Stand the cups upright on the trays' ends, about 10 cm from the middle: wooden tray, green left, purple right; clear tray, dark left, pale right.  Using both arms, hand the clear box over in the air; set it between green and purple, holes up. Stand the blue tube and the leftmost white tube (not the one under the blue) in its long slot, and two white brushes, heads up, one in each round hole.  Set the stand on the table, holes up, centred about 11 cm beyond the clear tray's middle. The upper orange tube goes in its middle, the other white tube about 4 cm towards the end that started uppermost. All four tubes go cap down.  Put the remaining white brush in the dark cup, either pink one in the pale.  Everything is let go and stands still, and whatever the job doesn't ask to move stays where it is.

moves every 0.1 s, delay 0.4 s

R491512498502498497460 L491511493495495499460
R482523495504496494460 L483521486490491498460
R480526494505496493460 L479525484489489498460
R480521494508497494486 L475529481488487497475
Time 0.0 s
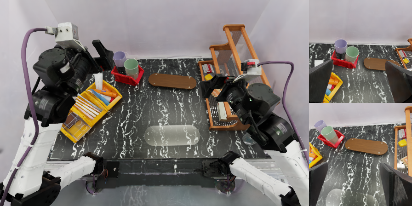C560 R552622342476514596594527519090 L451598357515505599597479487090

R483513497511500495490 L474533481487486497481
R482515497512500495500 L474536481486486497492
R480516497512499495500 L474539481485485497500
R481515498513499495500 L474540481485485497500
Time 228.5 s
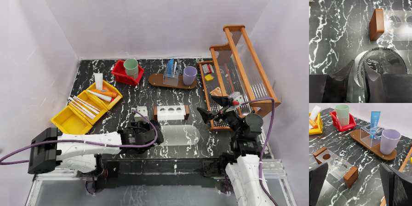C560 R554658342440495579580499561080 L486686326504551586599490501011

R502505531498521498489 L499462504500503500500
R501501536499522498500 L494466508499504503500
R494502541499523498500 L493476519499507505500
R492503544499525499500 L495485529499511506500
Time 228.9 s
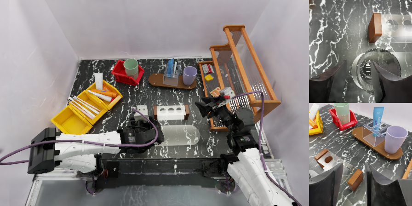C560 R547662347443504582582505556027 L487679327505549587599487501038

R498494537503523500500 L499497525498512506500
R498492536504523502500 L505502528498516505500
R497488538505524504500 L509505532498520505500
R494488536504521504500 L510505530499519503500
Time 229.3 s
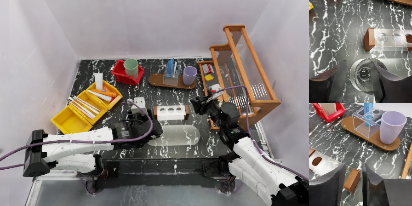C560 R543673357460519589591503541027 L484669334505547588599488501038

R491495536502520504500 L510501535500521502500
R491497535501521504500 L514498535501523501500
R490497534501520505500 L516498534501523501500
R488502534500520504500 L514500539502523502488
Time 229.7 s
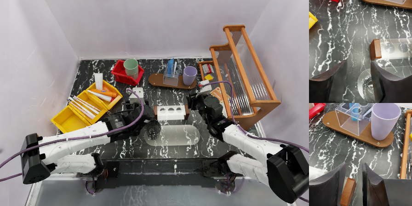C560 R540678367477524594597500524027 L481670344508548587600493495038

R489506533499521504500 L517500540502525502488
R488508533499521503500 L516496543503526501491
R488513531497520502500 L517490546505526499500
R490517527496520501500 L520483548507527498500
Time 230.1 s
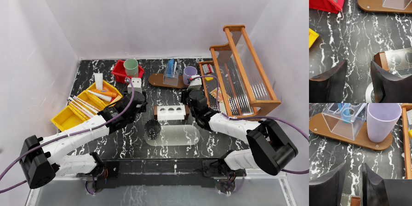C560 R537681375490527596599500510027 L479671353516549586599495485035

R493517522496518501500 L521481544507526497500
R495518516496516500500 L519482541507525497500
R498517511497513500500 L518483536507523497500
R499515508498511500500 L517484531507521498500
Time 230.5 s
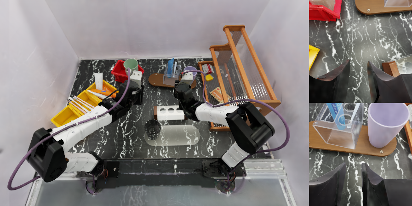C560 R531686386506530595600501493027 L477674366525553581596498472027

R500510504499508500500 L517484522507518497500
R500506502500506500500 L516484519507517497500
R499503501500505500500 L514485517507515497500
R498502502501504500500 L513485519507514497500
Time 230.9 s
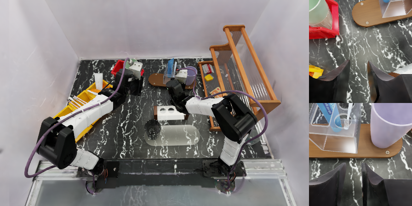C560 R530692391517534593598501482027 L478673378534552578592499460027

R497502503501504499500 L512486518506513497500
R498503502500503499500 L512486516506512497500
R498499502501503500500 L511485515506512497500
R498497501501503500500 L510486514506511497500
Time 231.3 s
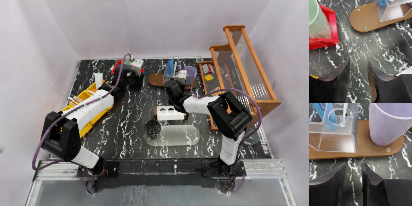C560 R530695391520535592598501479027 L478673382540552576589499454027

R498496500501503500500 L510487514506511497500
R498496500501503500500 L510488511505510497500
R499497500 L511488508505510497500
R499497500 L511488506505509497500
